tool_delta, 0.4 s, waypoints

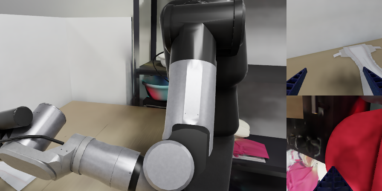R 374 444 1340, 8 62 78, 13 -78 61, 0. L -441 290 527, -84 26 47, 49 2 87, 103. Camera 520, 0 29 96, 100 0 0

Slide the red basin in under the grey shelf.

R497513512498500499500
